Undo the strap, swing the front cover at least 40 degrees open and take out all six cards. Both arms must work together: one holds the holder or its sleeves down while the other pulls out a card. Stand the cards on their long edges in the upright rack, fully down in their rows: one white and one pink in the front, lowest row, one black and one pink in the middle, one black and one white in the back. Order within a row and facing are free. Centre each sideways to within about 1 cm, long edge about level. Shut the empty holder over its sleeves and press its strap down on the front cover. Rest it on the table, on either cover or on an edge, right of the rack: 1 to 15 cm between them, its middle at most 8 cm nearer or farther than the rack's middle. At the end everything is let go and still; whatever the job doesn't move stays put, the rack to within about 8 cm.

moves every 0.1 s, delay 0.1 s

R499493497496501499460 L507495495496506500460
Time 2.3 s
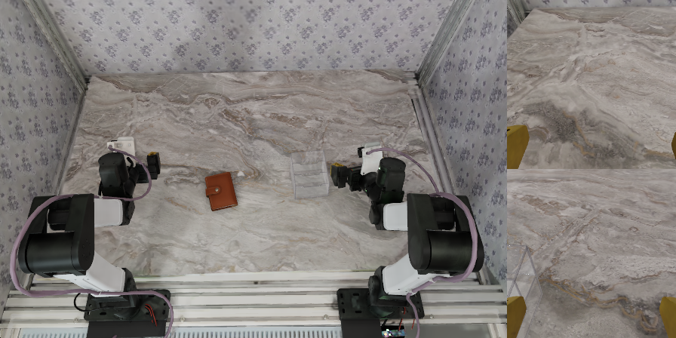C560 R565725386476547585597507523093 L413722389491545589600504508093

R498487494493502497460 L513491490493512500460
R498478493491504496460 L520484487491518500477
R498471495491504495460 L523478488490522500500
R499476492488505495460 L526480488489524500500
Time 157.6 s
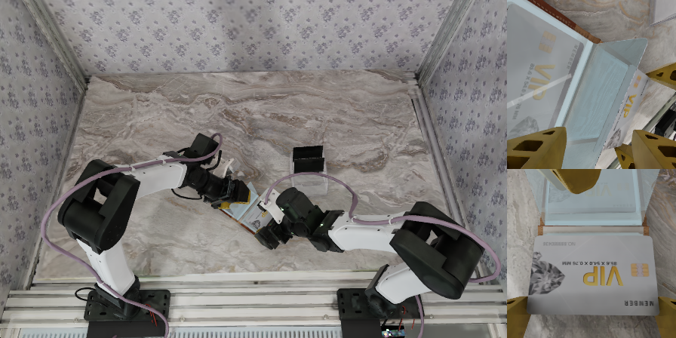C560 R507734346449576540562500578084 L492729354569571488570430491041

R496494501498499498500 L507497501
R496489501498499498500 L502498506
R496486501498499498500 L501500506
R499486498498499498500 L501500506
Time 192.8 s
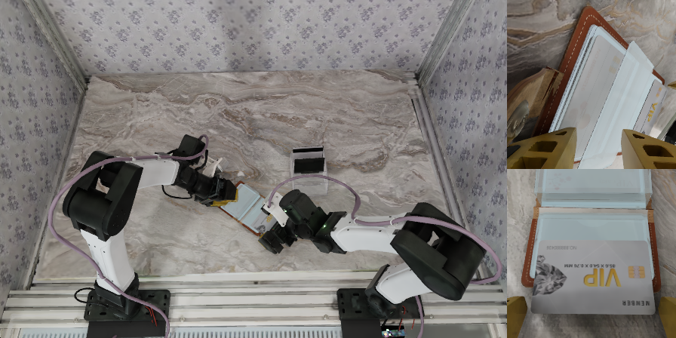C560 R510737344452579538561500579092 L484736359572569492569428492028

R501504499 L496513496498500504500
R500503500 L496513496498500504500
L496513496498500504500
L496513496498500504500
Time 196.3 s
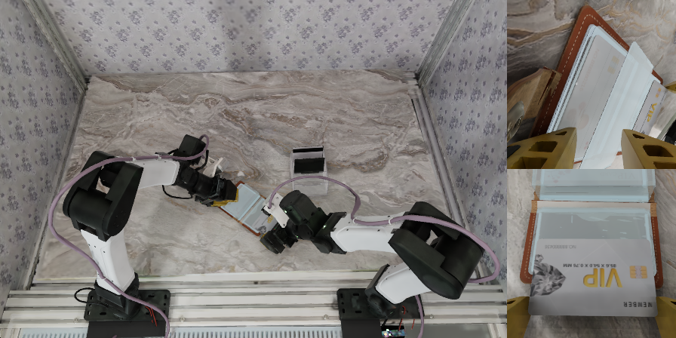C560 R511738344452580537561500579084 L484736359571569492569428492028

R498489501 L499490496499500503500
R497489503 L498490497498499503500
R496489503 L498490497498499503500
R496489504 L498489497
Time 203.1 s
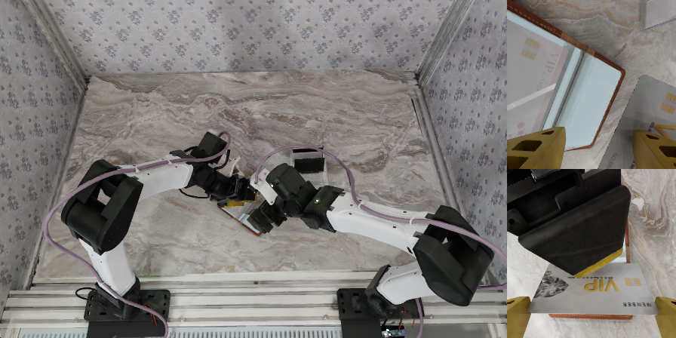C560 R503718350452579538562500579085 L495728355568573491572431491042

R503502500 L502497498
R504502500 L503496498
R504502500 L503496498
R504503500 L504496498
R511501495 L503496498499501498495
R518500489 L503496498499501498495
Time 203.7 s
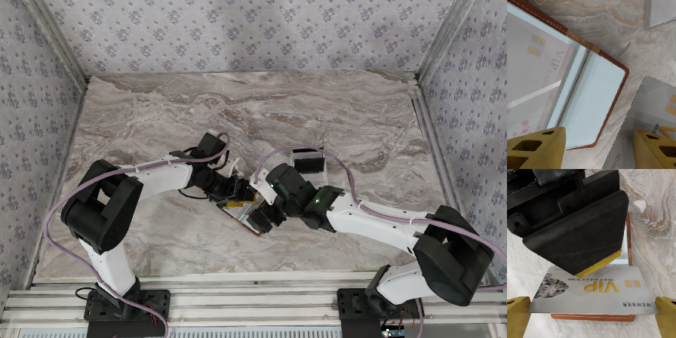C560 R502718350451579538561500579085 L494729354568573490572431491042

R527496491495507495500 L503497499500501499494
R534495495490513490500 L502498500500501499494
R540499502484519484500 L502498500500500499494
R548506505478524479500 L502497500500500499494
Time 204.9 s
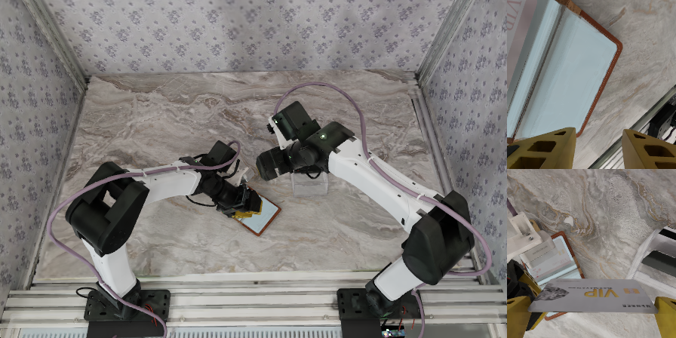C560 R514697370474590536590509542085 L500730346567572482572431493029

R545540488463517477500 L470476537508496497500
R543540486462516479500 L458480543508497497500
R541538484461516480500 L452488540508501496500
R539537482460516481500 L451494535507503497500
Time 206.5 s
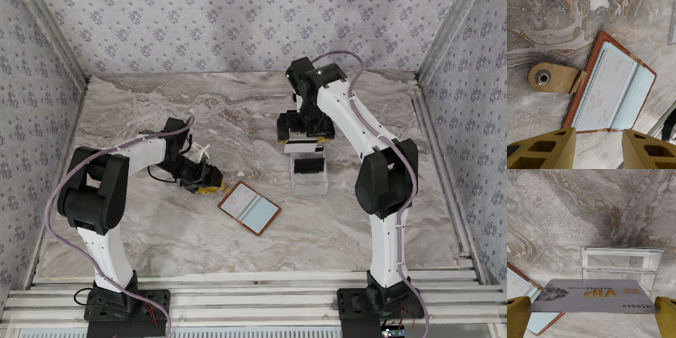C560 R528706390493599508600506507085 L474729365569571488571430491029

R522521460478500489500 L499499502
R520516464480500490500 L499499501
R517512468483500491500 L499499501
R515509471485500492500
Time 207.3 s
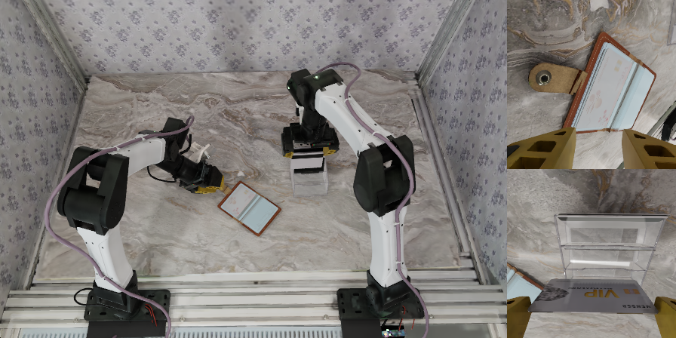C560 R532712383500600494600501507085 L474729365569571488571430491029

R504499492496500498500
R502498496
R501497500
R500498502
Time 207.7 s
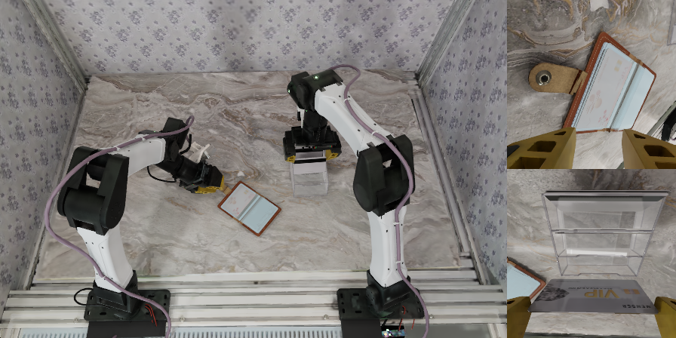C560 R534712380502599488600498507085 L474729365569571488571430491029

R499498503
R499498503
R499498503
R500498503
R500499502
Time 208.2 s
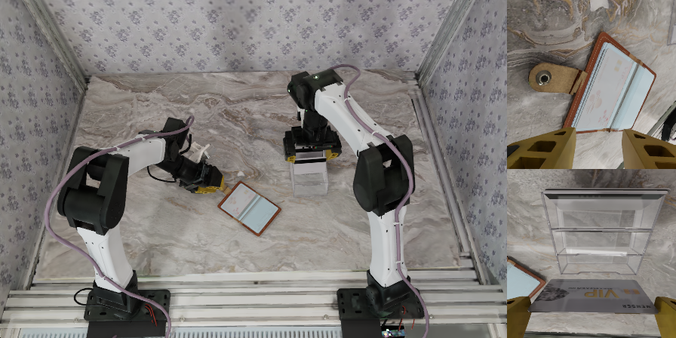C560 R534711379502599488600498507085 L474729365569571488571430491029

hold
hold
hold
hold
hold
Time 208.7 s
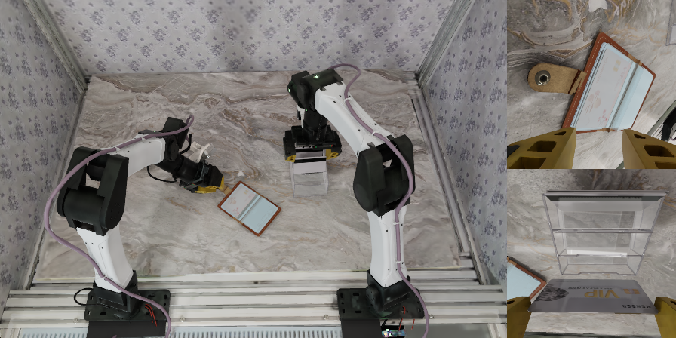C560 R534711380502599488600499507085 L474729365569571488571430491029

hold
R502504501502500500500
R504507501503500500500
R505508501504500501500
R504505502505500501500
R503500504507500502500
R502496504508499503500
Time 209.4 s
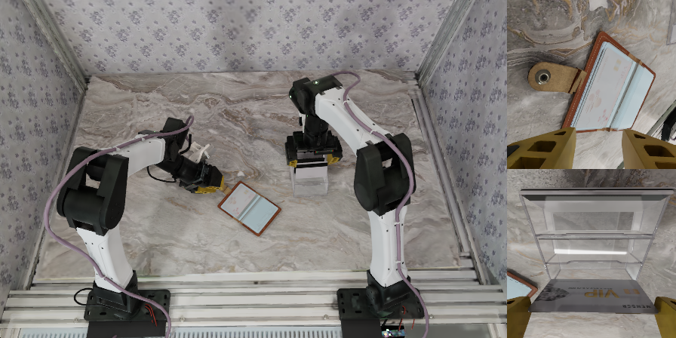C560 R536716379503599486600497507085 L474729365569571488571430491029

R501494504508499503500
R501494504507500502500
R499493504506500502500
R499492503505500502500
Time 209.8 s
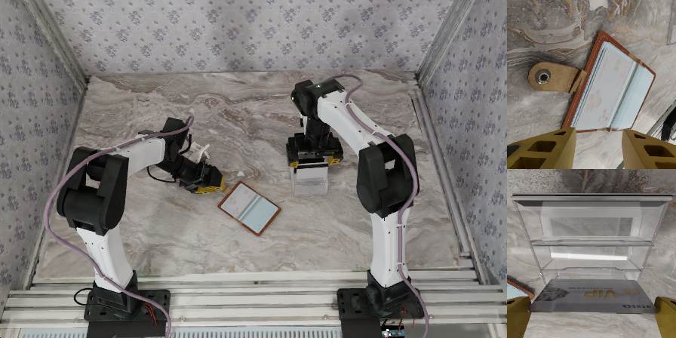C560 R536718379502599489600498507085 L474729365569571488571430491029

R500491502505500502500
R500491501504500501500
R500491500504500501500
R500491500504500501500
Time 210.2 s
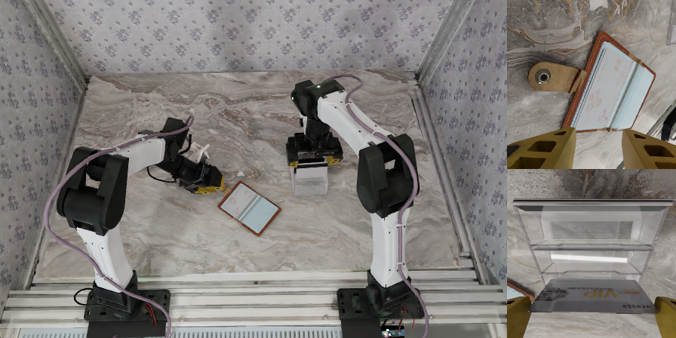C560 R536718380502599490600499507085 L474729365569571488571430491029

R500491500504500501500
R499494501
R499498501
hold
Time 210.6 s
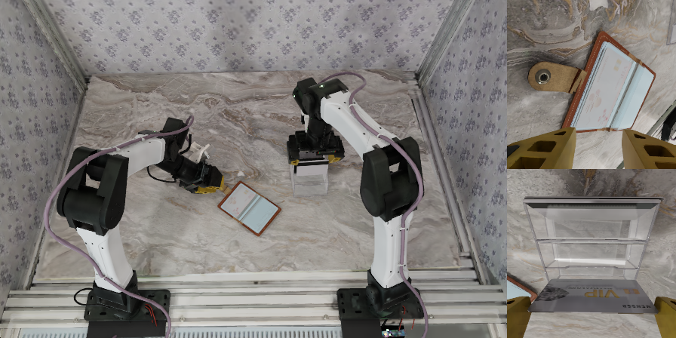C560 R536716380501600494600499507085 L474729365569571488571430491029

R499503499
R499502499
hold
hold
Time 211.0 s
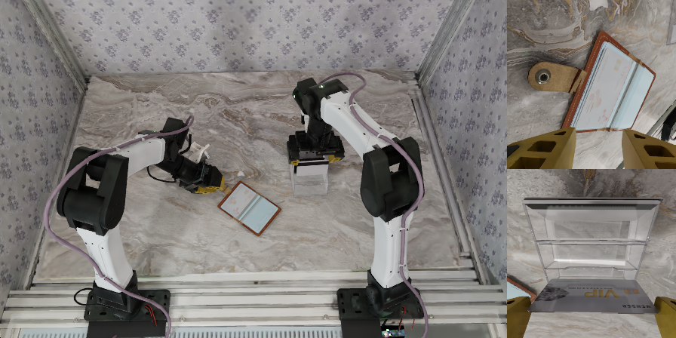C560 R536716380501600494600499507085 L474729365569571488571430491029

hold
R499504499
R498508498
R498511498
R498512498
R498511499
R497511499
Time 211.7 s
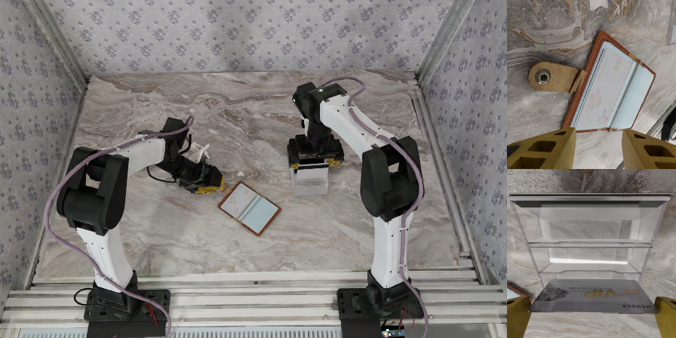C560 R537720379502600492600499507085 L474729365569571488571430491029

R497510500
R497509500
R497506501
R496505500
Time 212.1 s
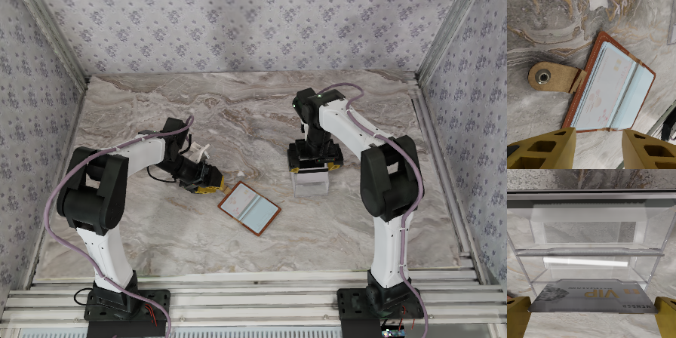C560 R537723378502600492600499507085 L474729365569571488571430491029

R496505500
R497506499
R497504500
R497503500
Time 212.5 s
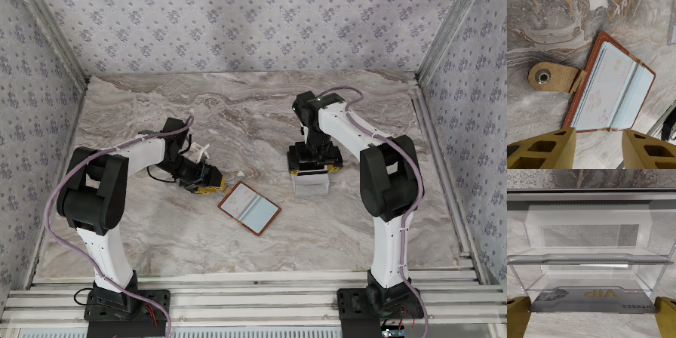C560 R537725378502600492600499507085 L474729365569571488571430491029

R496502500
R497503499
R497501500
R497500499
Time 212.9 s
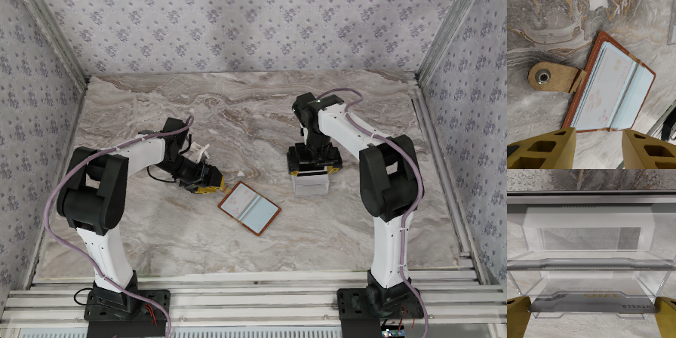C560 R537727378501600493600499507085 L474729365569571488571430491029

R497499499
R497499499
R497499499
R497499499
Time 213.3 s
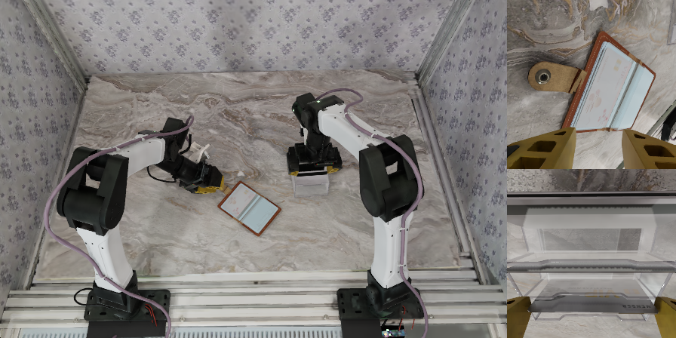C560 R537727378501600493600499507085 L474729365569571488571430491029

R498499500
hold
hold
hold
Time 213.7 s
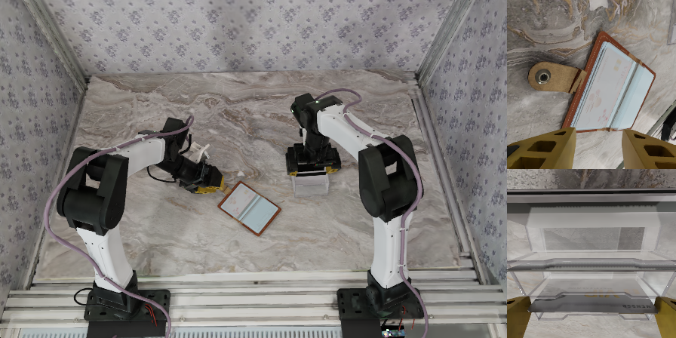C560 R536727378501600493600499507085 L474729365569571488571430491029

R500499500500500500514
R500499500500500500506
hold
hold
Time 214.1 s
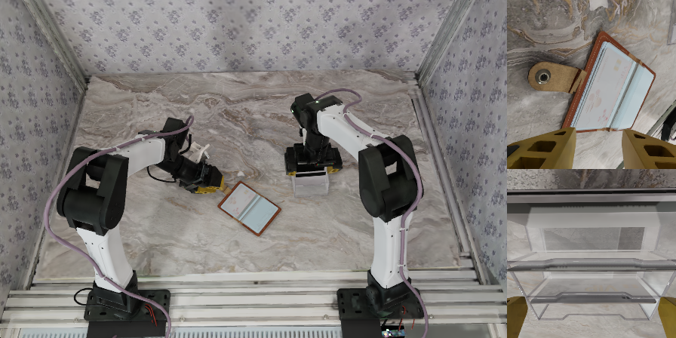C560 R536727378501600493600499506091 L474729365569571488571430491029

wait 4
R499489500501499500500
R498479500502498500500
R490465499507493501500
R482455497513487501500
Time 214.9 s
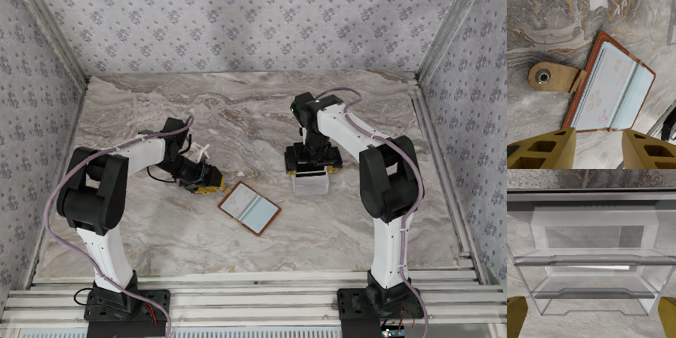C560 R536725378501600495600499507091 L474729365569571488571430491029

R472464489517481503500
R467479483520476505500
R464499479520474506500 L499500501
R460509482521474508500 L497500502
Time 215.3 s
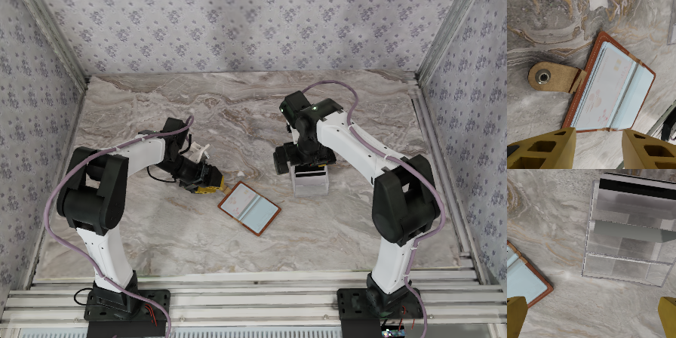C560 R527713372496599511597501525091 L474729365569571488571430491029

R455510490524474510500 L497500502
R451507494527473512500 L498500502
R451509500526473513500
R452512505524474514500
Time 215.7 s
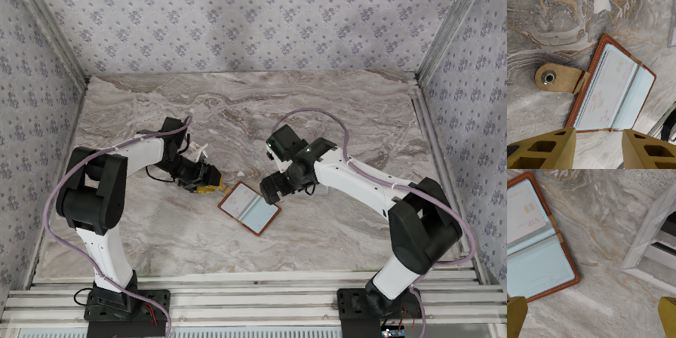C560 R516718361484595525587502550091 L473729366569571489571430492029

R454518510521474514500
R454523510519473515500
R456521509515477513500
R457522506511482511500
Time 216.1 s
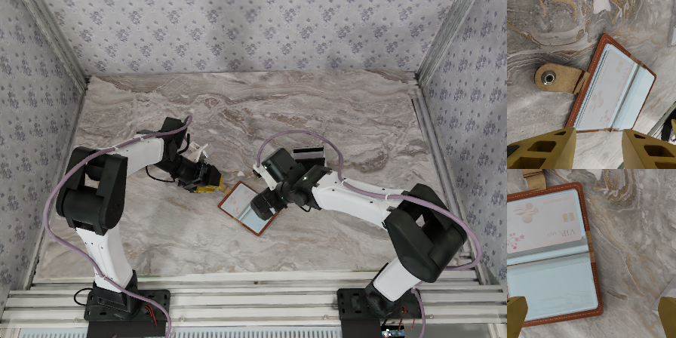C560 R508726359469589535573499568091 L473729366569571489571430491029

R460523504507488508500
R464525501504492507500
R474518501503494505500
R483512502502496505500
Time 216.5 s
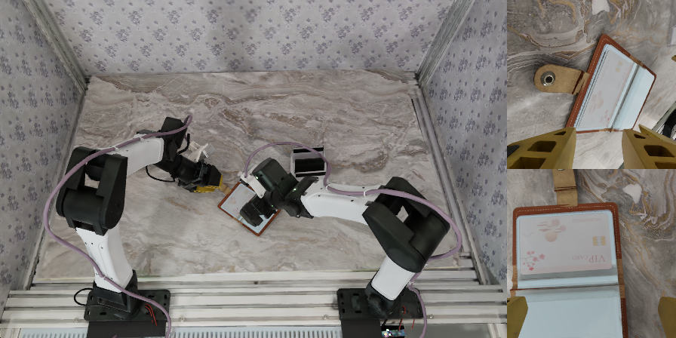C560 R499732359461585536566498575091 L473729366569571489571430490029

R489507503501497504500
R491507503501498503500
R493508502500498503500
R493508502500498502500
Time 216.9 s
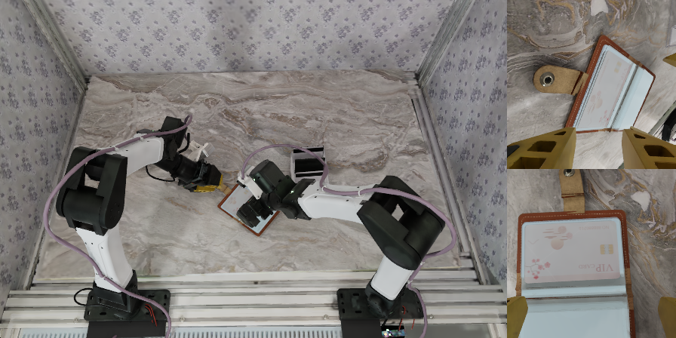C560 R497733360459583537565498576091 L473728366569571489571430490029

R494508501
R496505500
R497502499
hold
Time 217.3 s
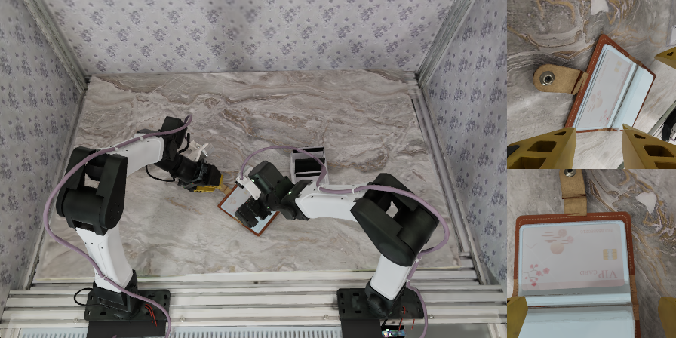C560 R496735360458583537565499576091 L473728366569571489571430490029

hold
hold
hold
hold
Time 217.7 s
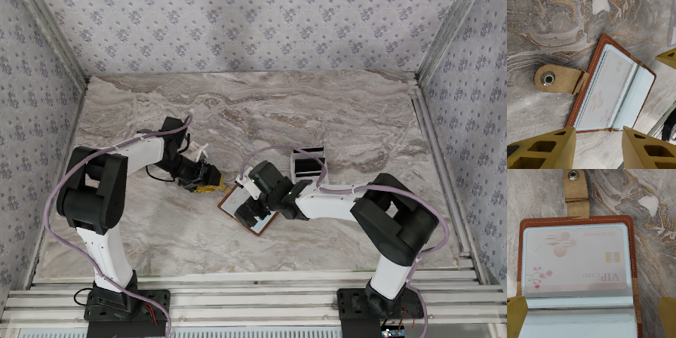C560 R495734360457583536564500577091 L473729366569571488571430491029

R498503499500499500500
R495504499500498500500
R493505499
R491504499
R489502499501498500500
R490499501
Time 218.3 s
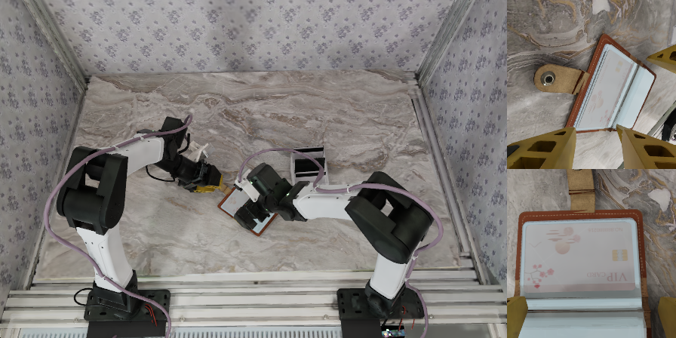C560 R495737359457584535563500578091 L473729366569571488571430491029

R490497503
R490495505
R491494505
R491493506502500502500
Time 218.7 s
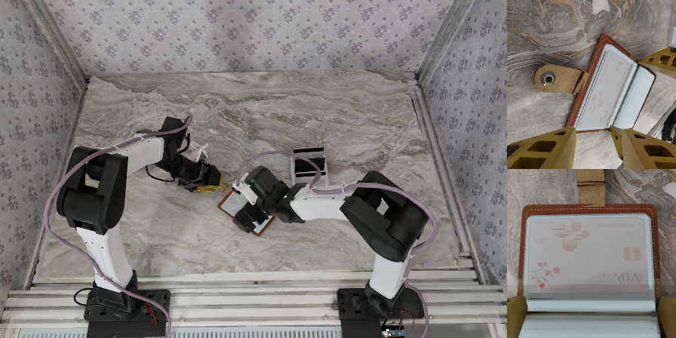C560 R494739358458584533562500579091 L473729366569571488571430491029

R492492506
R492492506
R492492506
R493492506
R494493505
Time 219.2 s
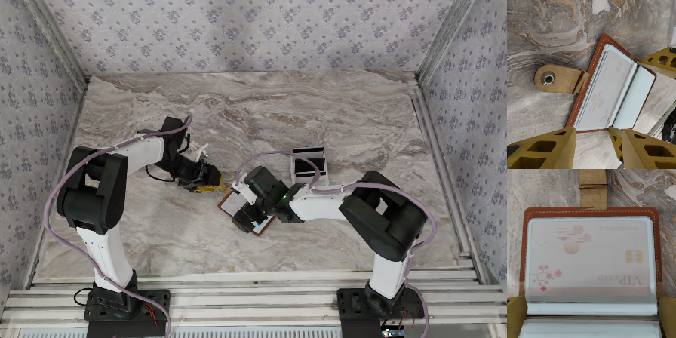C560 R493739358457584534562500579091 L473729366569571488571430491029

R496495503
R498498502
hold
hold
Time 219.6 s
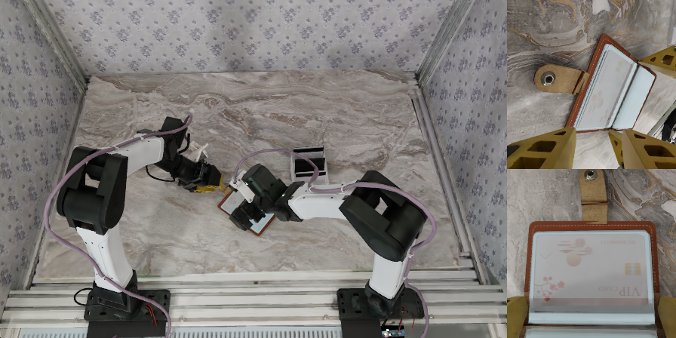C560 R491737359456583535561500579091 L473729366569571488571430491029

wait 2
R500502500
R499504500
R499506500
R498506500
R498503501
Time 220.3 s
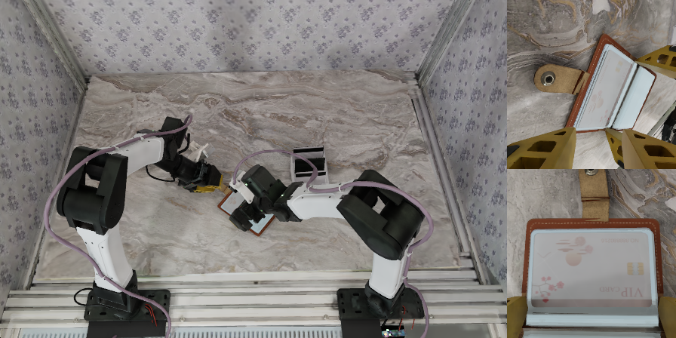C560 R491739359457583534561500579091 L473729366569571488571430491029

R498501501
hold
hold
R499500500501500501495
R499500500501500501495
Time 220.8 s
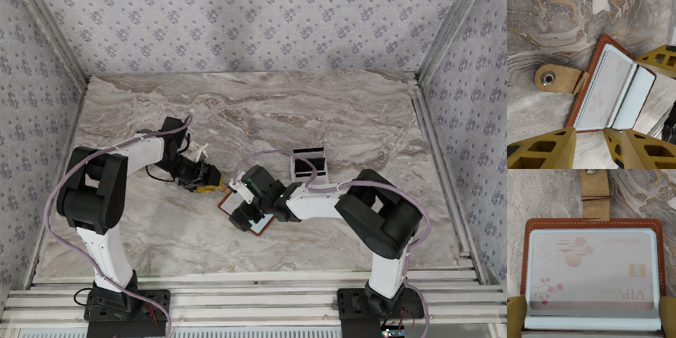C560 R491739359456583534561500579090 L473729366569571488571430491029

R500501500500500501494
R502502500500500500494
R502502499499500500494
R502502499499500499495
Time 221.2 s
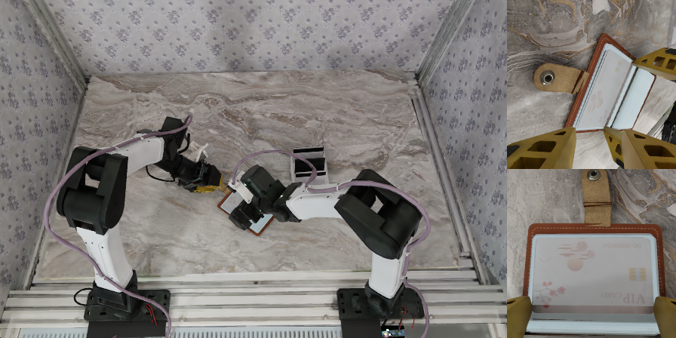C560 R490739359455582535561500579084 L473729366569571488571430491029

R503502499499500499495
R503502499499500499507
R503502499
R503502499
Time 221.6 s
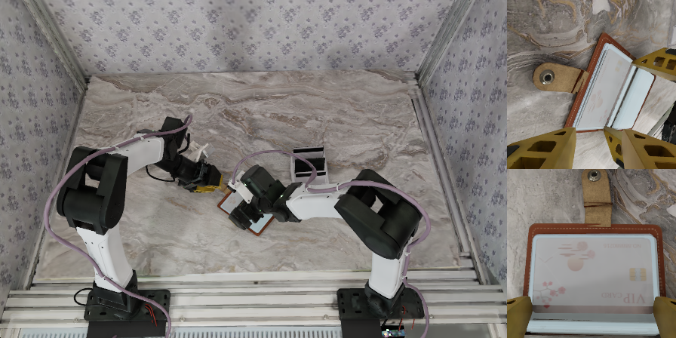C560 R490739359455582535561500579084 L473729366569571488571430491029

R503502499
R503502498
R504497498500501500500 L502502499
R505493497 L504503498
R506492497 L504504498
R507491495501501501500 L504505498500499500500
R510490494 L504506498
R510489493 L505507497
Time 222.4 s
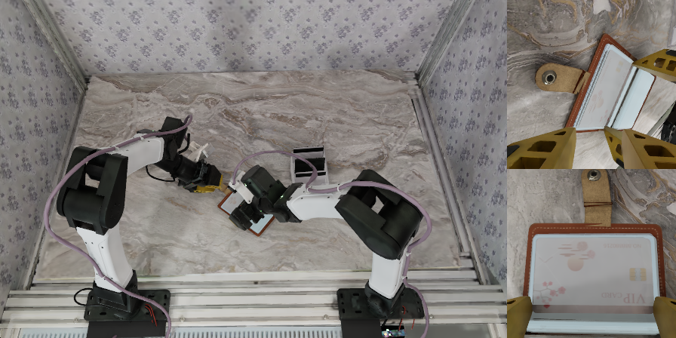C560 R491739359455582535561500579084 L473729366569571489571430492029

R507489495 L505508496
R504489497 L507509495
R503489499502501502500 L508510494
R502489500502501502500 L507510494
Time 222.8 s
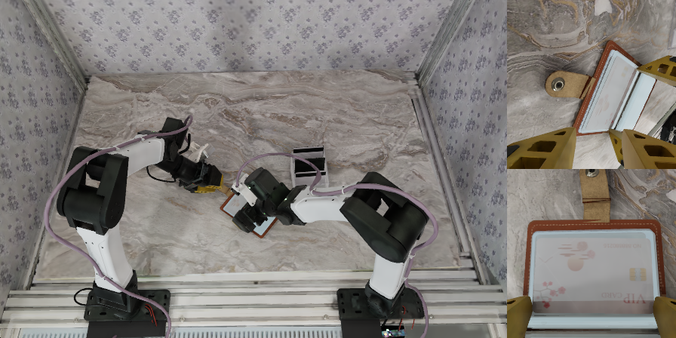C560 R493739357456583535561500579084 L474729366569571489571430493029

R502489500502501502500 L506508496
R501489501502501502500 L504507497
R500489501501501502500 L504506497
R500492501 L504506496
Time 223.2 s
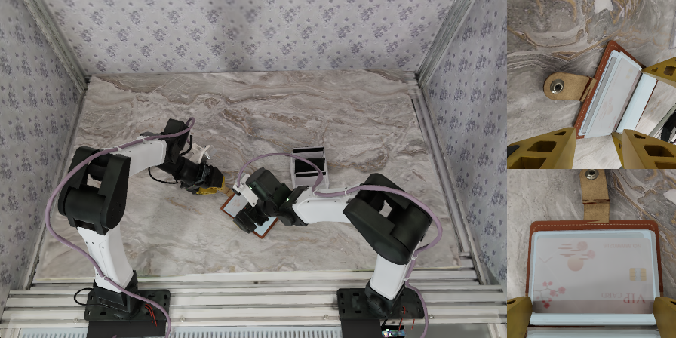C560 R493737357455582535561500579084 L475730365569571489571430493029

R500496501 L503506496
L503505497
R500500500500501500508 L501502500
hold
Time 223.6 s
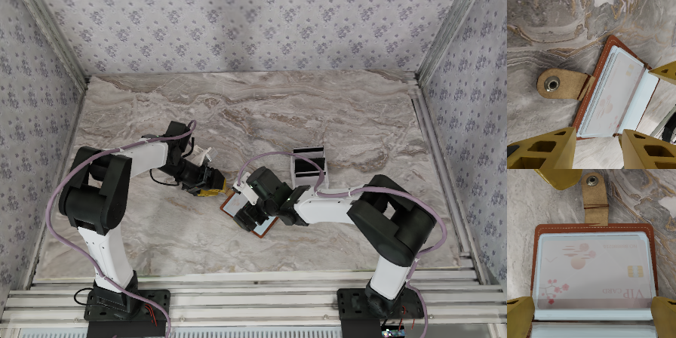C560 R493736357454581536561500579081 L475731364569571489571430492029

L500500500
R500500500 L500500500
hold
hold
